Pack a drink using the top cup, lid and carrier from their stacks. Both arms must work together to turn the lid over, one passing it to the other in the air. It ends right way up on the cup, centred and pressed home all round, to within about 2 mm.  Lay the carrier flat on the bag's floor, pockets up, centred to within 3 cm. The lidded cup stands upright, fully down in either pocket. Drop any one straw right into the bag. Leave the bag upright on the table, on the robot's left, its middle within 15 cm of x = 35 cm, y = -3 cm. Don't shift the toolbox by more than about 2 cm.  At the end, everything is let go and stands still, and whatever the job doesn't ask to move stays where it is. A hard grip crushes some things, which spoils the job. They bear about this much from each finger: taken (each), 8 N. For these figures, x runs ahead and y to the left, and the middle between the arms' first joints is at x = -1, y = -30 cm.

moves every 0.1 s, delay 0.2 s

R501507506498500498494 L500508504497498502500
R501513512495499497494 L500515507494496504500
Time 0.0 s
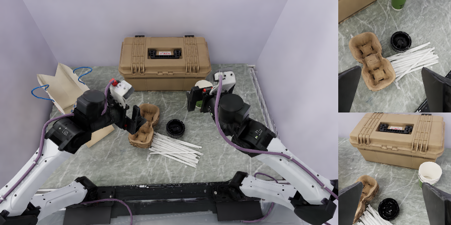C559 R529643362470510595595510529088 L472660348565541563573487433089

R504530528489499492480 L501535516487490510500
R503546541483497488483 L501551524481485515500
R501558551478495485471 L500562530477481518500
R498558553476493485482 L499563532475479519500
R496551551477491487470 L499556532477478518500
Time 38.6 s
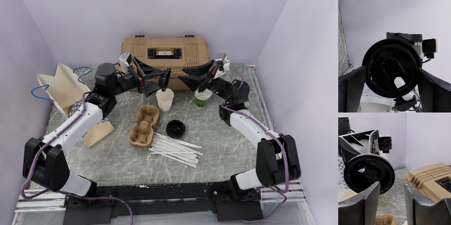C559 R517636378419458542545502589039 L493649378586503551506400497072

R578523531478540488509 L524555506523496539500
R571543528472537484509 L511564515520498544500
R562555518468533481500 L499568522518500547500
R549555506470526482500 L487567525515502549500
R541549498474522483500 L481567522514505549500
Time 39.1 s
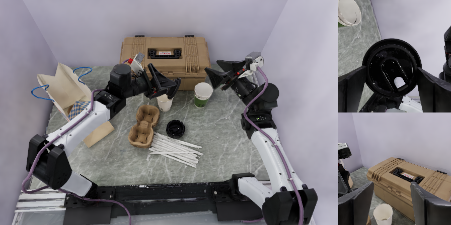C559 R544635383444477580581505558057 L502662379581524554545415471072

R531539496481516486500 L481567516513507549500
R523530496486512489500 L482567512514508549500
R515515496493507493500 L485565510514509549500
R509502497498504496500 L487563510515509549500
R505493497502502498500 L488553516514508541500
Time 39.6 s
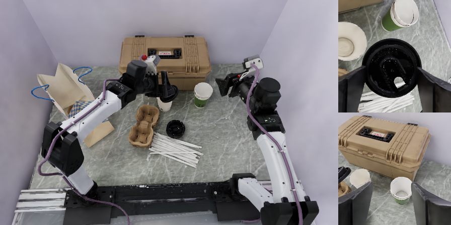C559 R554651383460508591592504540057 L499682386562554557578458454072

R503489498503501499500 L487545522511506534500
R502487498504501500500 L487531527507503523500
R501487498504500500500 L489519530504500514500
R501488498504500500500 L491512523502499507500
R501491498503500500500 L492508517500499504500
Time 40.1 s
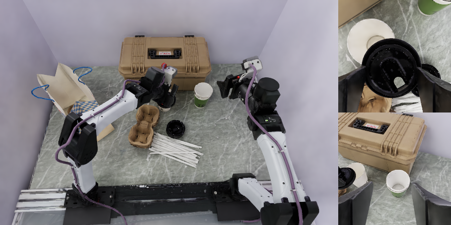C559 R556651383462510592593502538057 L498696392545567559582495443072

R500494499 L490508511499498502500
R499497500 L492507509
L493508506498498501500
L494508505498498501500
L494508505498498501500
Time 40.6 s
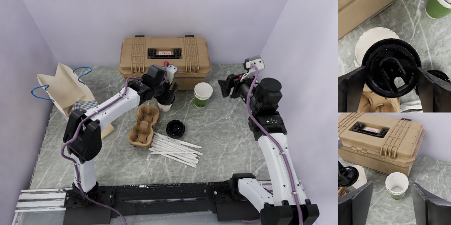C559 R556649382463508592593502537057 L498696396544566560582499442072

L494508505498498501500
L495507504
L496504503
hold
hold
hold
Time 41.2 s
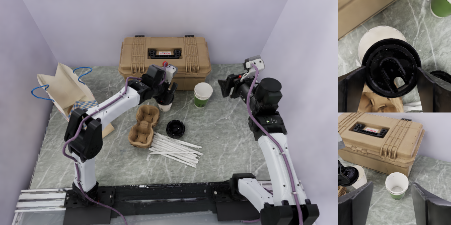C559 R556649382463507592593502537057 L496698397542568560582499443072

hold
hold
hold
hold
L501500502
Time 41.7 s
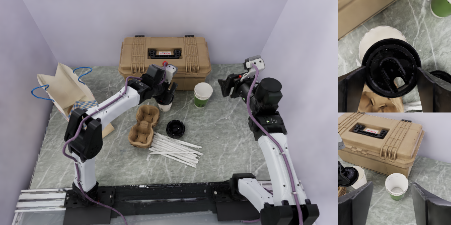C559 R556649382463507592593501537057 L496698397542568560582499443072

L501500504
L501501511501500499500
L500504516502500498500
L500506518
L501505518503500498500
L505500515504501497500
L507497512504502497500
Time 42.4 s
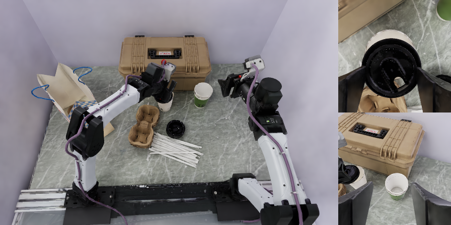C559 R556649382463507592593501537057 L494700401540568561584499446072

L507495509504502497500
L507495507504503497500
L506497505503503498500
L506497504503503498500
L505498504502502498500
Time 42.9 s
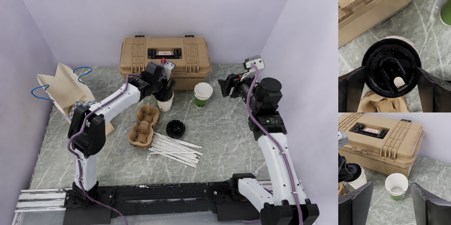C559 R556649382463507592593501537057 L495700403541567562584499446072

L505498503502502498500
L503500502
L502500501
hold
L499503499
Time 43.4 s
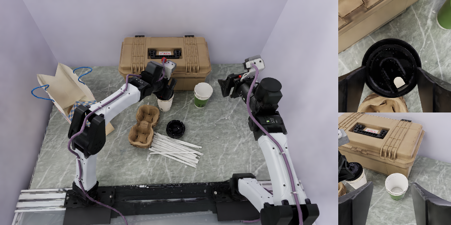C559 R556649382463507592593501537057 L496698404544564563583499444072

L499503499
L499503499
L499503499
L499503499
L499502499
L499502499
L499502499
L499503499
L499505499
L499509499498500501500
L499513499497500502500
L499517499497500502500
L499517499497500502500
L499513498497500502500
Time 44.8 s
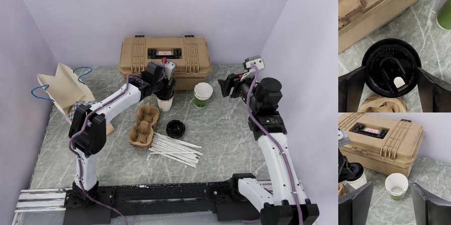C559 R556649382463507592593501537057 L497701405543565562583499444072

L498512497
L498511497
L497512496497499502500
L497513496497499502500
L496513495497499502500
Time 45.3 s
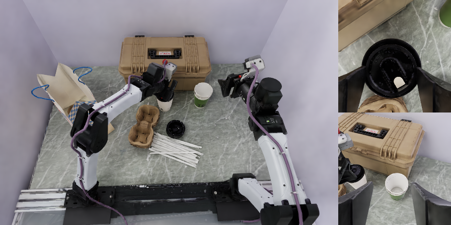C559 R556649382463507592593501537057 L497703405543566562583498444072

L496513495497499502500
L496513495497499502500
L496513495497499502500
L496513495497499503500
L496512495496499503500
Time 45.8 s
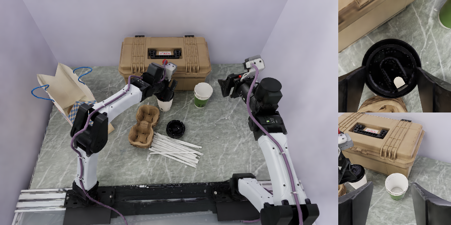C559 R556649382463507592593501537057 L497703405543565562583498444072

L495511494496500503500
L495511494496500503500
L496511494496500503500
L496509495497500503500
L497506497
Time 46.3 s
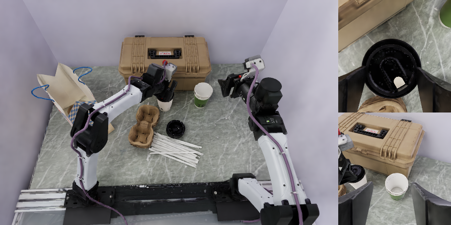C559 R556649382463507592593501537057 L497704404543566561583498444072

L498506497
L498505497
L498505497
L498505497
L498505497
L498505497
L498505497
L498505497
L498505497
L499503498
L499502498
L500498499
L500493500
L501476501
L501459501
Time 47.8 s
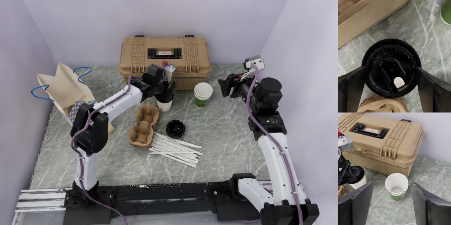C559 R556649382463507592593501537057 L496705404542568560583498444072

L500439500
L500420501504500497500
L494405498509494494500
L487401492511489494500
L477404483512484495500
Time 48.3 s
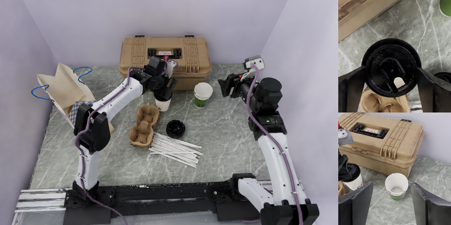C559 R556649382463507592593501537057 L495693402539573556583499444072

L472391478514481494500
L468378476518480491500
L467373473521480490500
L459383470520480490500
L453396468518479491500
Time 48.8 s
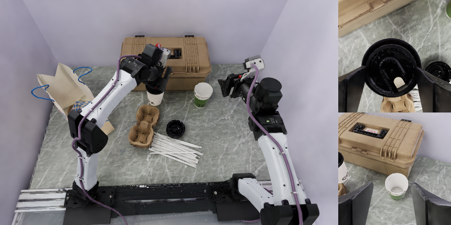C559 R556649382463507592593501537057 L485672396524573564592504461072

L447408467518478493500
L442414467518477494500
L436418466519476494500
L432419466521475493500
L426423465522475493500
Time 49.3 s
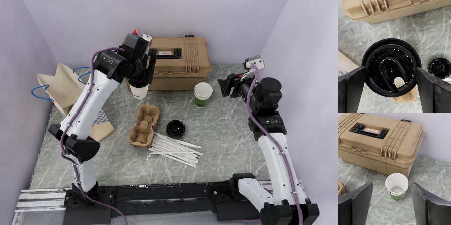C559 R556649382463507592593501537057 L469650385507567574598508483072

L421426465522474493500
L419432467522474494500
L421439468521474495500
L425445472521475495500
L426450475521475496500
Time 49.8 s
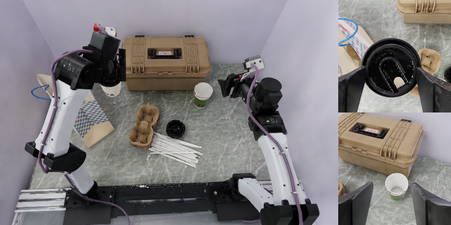C559 R556649382463507592593501537057 L443634373484558580599511512072

L429458481519475495500
L432465485517475495500
L441480500512474493500
L449494512508474492500
L462503521506477491500
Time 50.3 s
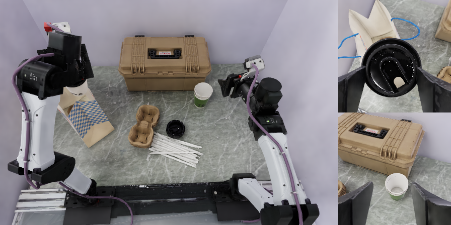C559 R556649382463507592593501537057 L417628367460551576590509542072

L471507528506480492500
L482499522509486493500
L488488515512489494500
L494477507515493496500
L497472503516496497500
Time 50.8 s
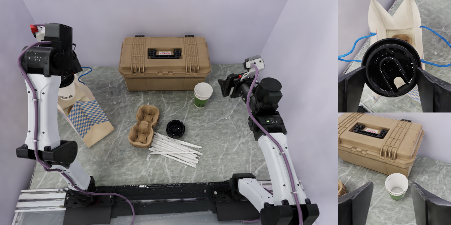C559 R556649382463507592593501537057 L405640375446561558578510562072

L498473501515497498500
L498473500514497498500
L498473500514497498500
L498473500514498498500
L497477501512498499500
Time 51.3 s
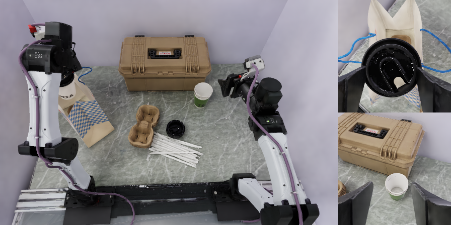C559 R556649382463507592593501537057 L405639375446560558577507564072

L497483501510499500500
L498484500509499500500
L499487499507499500500
L499493498503499500500
hold
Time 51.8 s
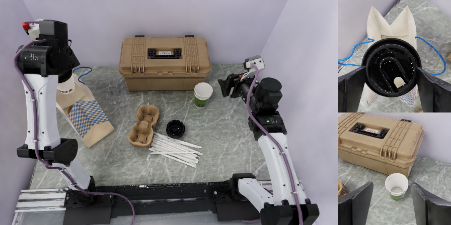C559 R556649382463507592593501537057 L404633375446554564576499565072

L500503502
L500504502
L500505502
L500505502
L500506502
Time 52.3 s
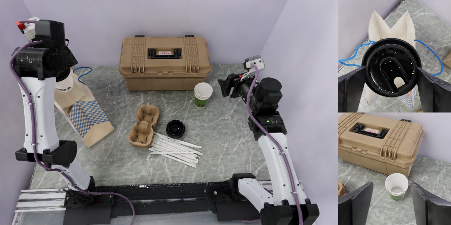C559 R556649382463507592593501537057 L404631375445553565575498566072

L500506502
L500504500
L500502498
L500500497
hold
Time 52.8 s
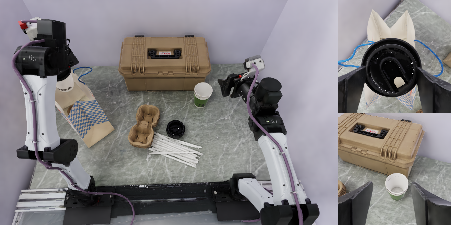C559 R556649382463507592593501537057 L404633376445554564575499566072

hold
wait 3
L498504503
L496510505
L489525513499501498500
L486532520500501497500
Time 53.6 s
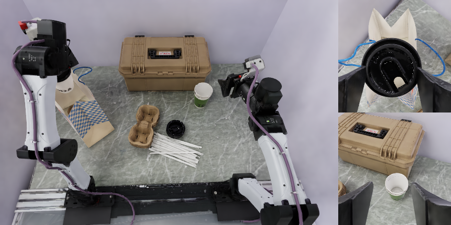C559 R556649382463507592593501537057 L403635376444556562575501566072

L483536526502502496500
L485538532504504496500
L490540531506505496500
L493540529507505497500
L497537524509505498500
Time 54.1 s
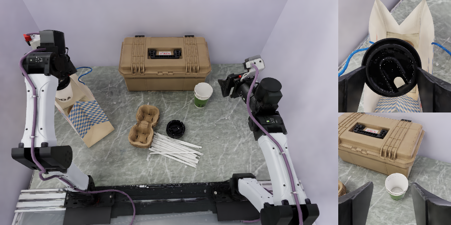C559 R556649382463507592593501537057 L395655381444563554572505569072

L498535521510505499500
L500534517510505499500
L501533516510504499500
L503532515510504500500
L505532514509503500500
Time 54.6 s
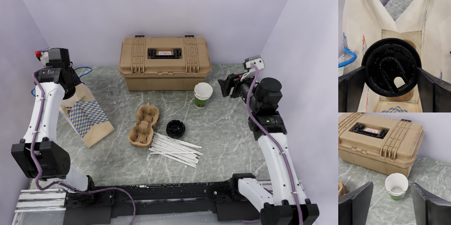C559 R556649382463507592593501537057 L392675384446565554573504568072

L504530513508503499500
L503527513507503498500
L501523514505503497500
L498524513502503495500
L497525513499503494500
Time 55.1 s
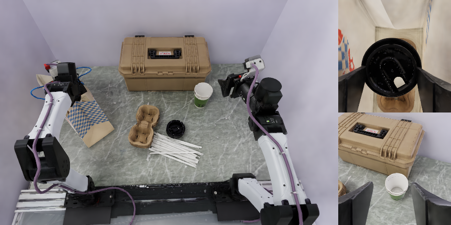C559 R556649382463507592593501537057 L392689386447564556574502567072

L497531512496503493500
L500532511495503494500
L501527510496504494500
L503519509499503496500
L503515508501503497500
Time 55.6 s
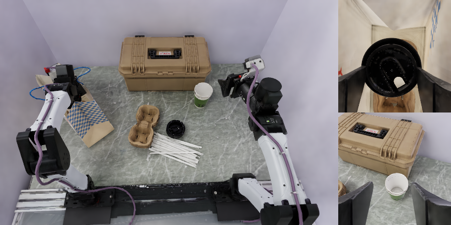C559 R556649382463507592593501537057 L389698388451570552573501568072

L504512508502503498500
L505514506502503498500
L505516504500503498500
L504517502499503498500
L504514503499503498500
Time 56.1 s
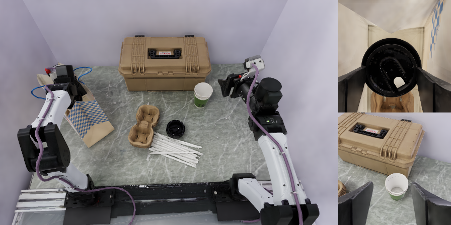C559 R556649382463507592593501537057 L389700390452570553574499568072

L504512502
L504512502
L504512502
L504512502
L503511501
L502507500
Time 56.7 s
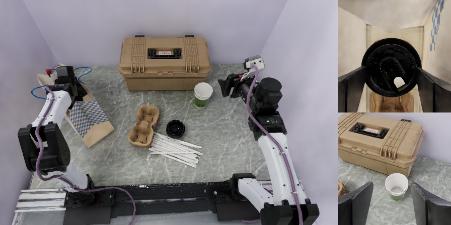C559 R556649382463507592593501537057 L390701390453570554574498567072

L502505500
L502505498
L503505498
L503505497
L503505497
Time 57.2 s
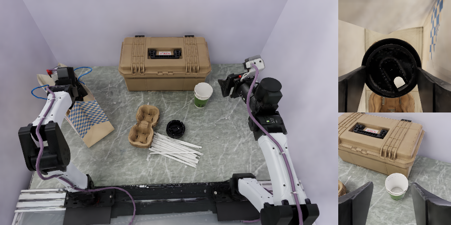C559 R556649382463507592593501537057 L389702391453569555575499566072

L503505497
L502504497
L502504497
L502504497
L502504497
L502504497499500499505
L502504497499500499505
L502503498
L501502498
L501499498
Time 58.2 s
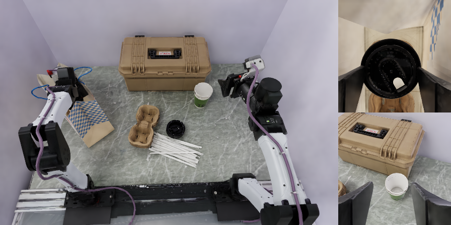C559 R556649382463507592593501537057 L389702391453569555575498566076

L501497498
L500490499
L500483499
L499478500
L498473502
L496472504
L494471507504498503500
L492471509506498504500
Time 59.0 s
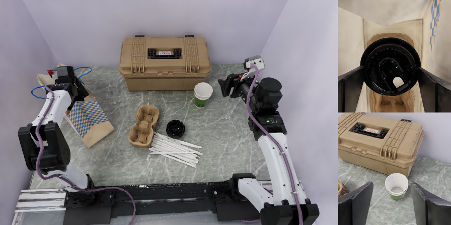C559 R556649382463507592593501537057 L391702389458574552577499564076

L491471511507498504500
L491471512508498504500
L491471513508498504500
L491471513508497505500
L491473512508497505500
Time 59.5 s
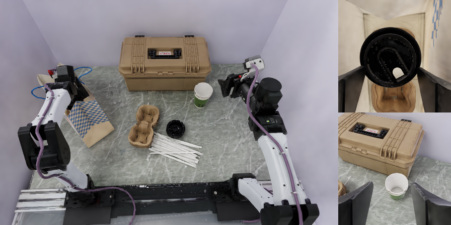C559 R556649382463507592593501537057 L392702388459576550577500564076

L492482507505497504500
L494490502503498503500
L496493502503499502500
L497494501
L498495502
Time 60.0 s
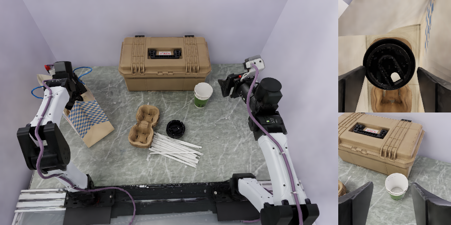C559 R556649382463507592593501537057 L390696391455572553576499565076

L499495501
L499496501
L500497500
L500497499
L501498498
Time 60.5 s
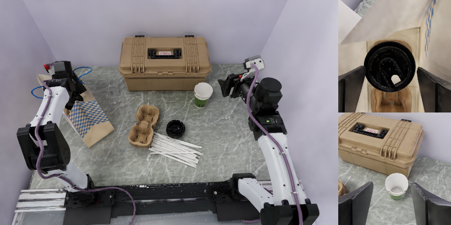C559 R556649382463507592593501537057 L389696391454571554575498566076

L501499498
L501501498
L501503498
L501505498
L501505498
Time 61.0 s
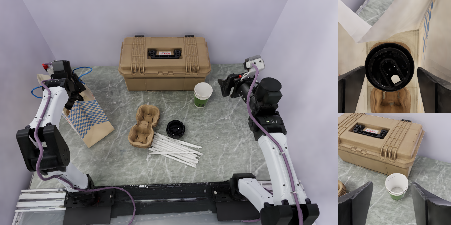C559 R556649382463507592593501537057 L389694391454569555575497566076

L501504499498500500491
L501503499498500500491
L501500499498500500469
L501498499498500500475
L501494499498500500460
L502490498498500500475
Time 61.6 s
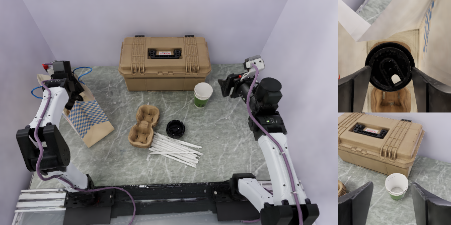C559 R556649382463507592593501537057 L389694391454570555575497566044

L506475495499500500483
L509459492
L512447488
L515441484
L518435481
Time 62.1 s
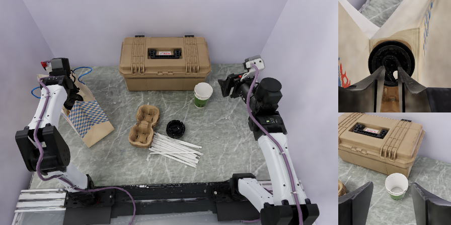C559 R556649382463507592593501537057 L390687390454570555575498566020

L518434479497499500500
L525439474494503500500
L532450470490507501500
L549479462481520504500
L561500458475531507500
